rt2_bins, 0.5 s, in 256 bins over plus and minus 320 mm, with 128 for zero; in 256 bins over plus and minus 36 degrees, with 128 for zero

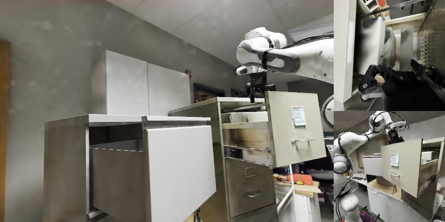R 337 -355 708, 15 -43 -89, -90 32 -31, 82. Camera 70 536 620, 73 -68 10, -68 -73 -5

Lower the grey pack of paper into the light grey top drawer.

0 128 126 126 128 130 127 0
